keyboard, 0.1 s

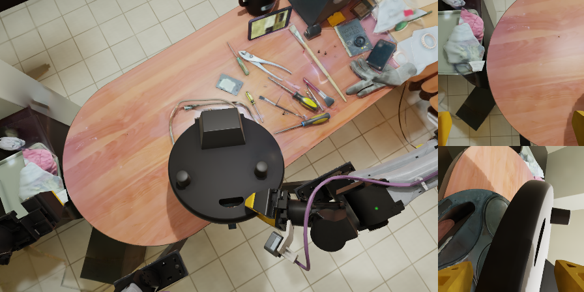R 86 586 -46, -89 46 5, -41 -83 38, 60. L -367 454 -42, -24 87 43, 89 2 45, 93. Camera 775, 0 98 18, 100 0 0

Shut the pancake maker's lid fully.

R> f8 s3 i2 q1 x1
